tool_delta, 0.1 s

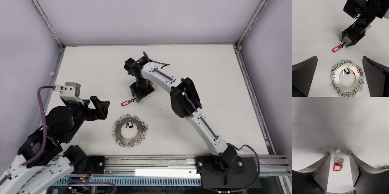R -60 835 471, 0 100 0, 55 0 -84, 38. L -199 595 318, 28 26 92, 94 -27 -21, 88. Camera 848, -1 87 49, 100 1 0

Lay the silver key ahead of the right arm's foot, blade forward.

R500498502502500499499 L500500500
